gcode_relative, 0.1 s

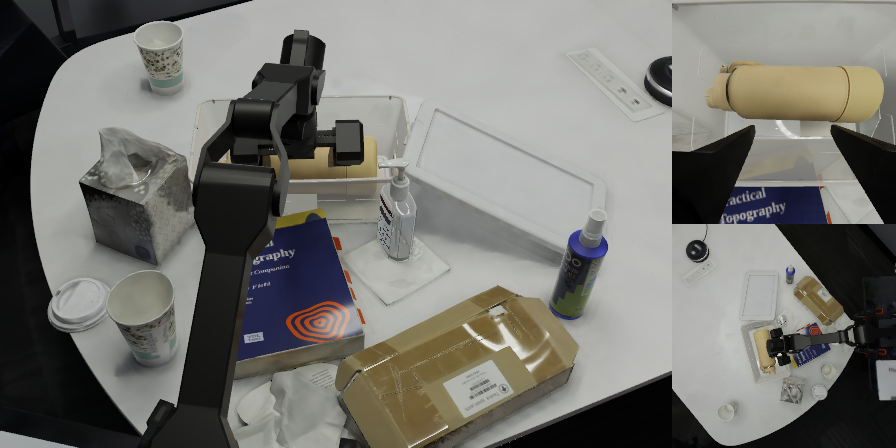R 606 51 111, 43 9 -90, 23 -97 1, 86. Camera -247 -179 922, 67 14 -73, 20 -98 0

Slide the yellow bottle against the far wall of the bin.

G91 G1 X0.4 Y0.0 Z-5.3 A0.0 B0.2 C0.0 S85.8
